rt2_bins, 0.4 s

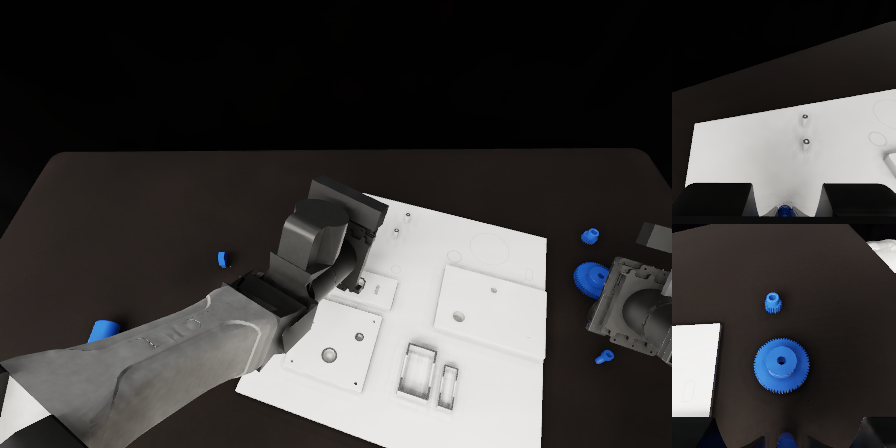R 398 -412 29, 65 -27 -71, -38 -93 0, 36. L 499 -65 39, 75 -47 -48, -53 -85 0, 11. Camera 175 -36 559, 59 0 -80, 0 -100 -1

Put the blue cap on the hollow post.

0 128 128 128 128 128 128 133 130 127 128 128 128 128 255
